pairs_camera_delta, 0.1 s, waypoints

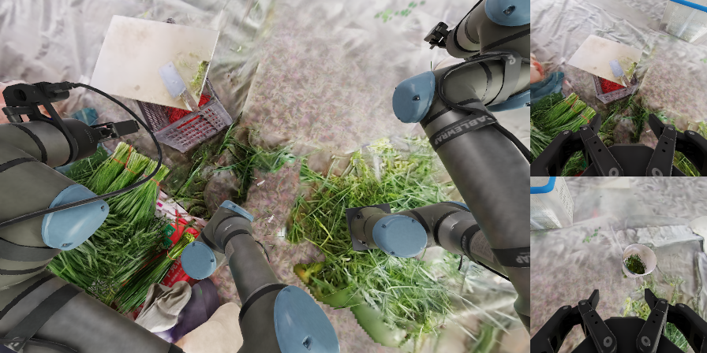R 495 -331 552, 44 -25 86, 77 60 -22, 88. L -353 -116 500, 3 -37 93, 98 -17 -10, 88. Camera 1049, -13 -12 -99

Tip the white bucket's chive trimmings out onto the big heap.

R: position x=+131 y=+2 z=+106 rotation rx=+9.7 ry=+9.5 rz=+31.4
